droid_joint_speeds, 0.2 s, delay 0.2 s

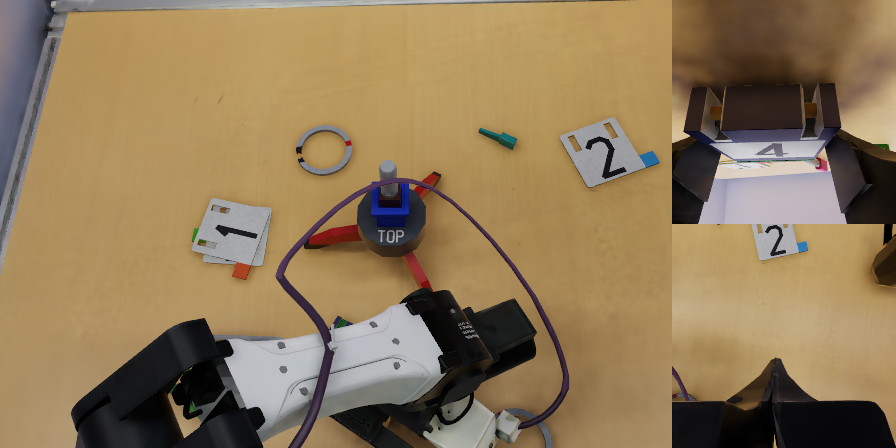R joints 6 60 59 -38 -3 -3, 298 -262 219, 76 14 -64, 18 -98 0, 0. L joints -60 117 79 -60 -13 58, 218 62 14, 12 23 -97, -87 49 1, 83. Camera 2 -2 854, 43 12 -90, 6 -99 -10

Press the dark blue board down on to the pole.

[0.00, 0.00, 0.00, 0.00, 0.00, 0.00, 1.00, 0.01, 0.00, 0.00, 0.00, 0.00, 0.00, 0.27]
